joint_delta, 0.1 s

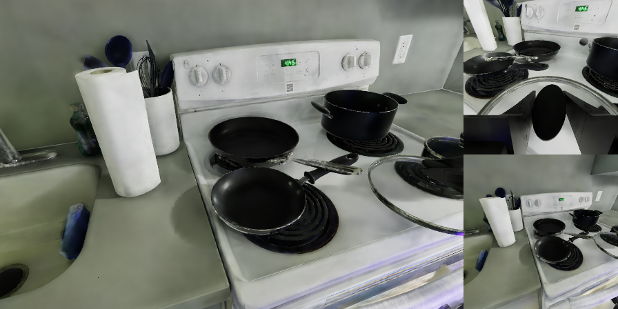R joints 44 50 32 0 15 5, 265 193 120, 84 45 -30, 47 -88 0, 32. Camera 15 682 401, 81 -25 -53, -31 -95 -2

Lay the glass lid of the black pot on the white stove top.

R493527480547499499493
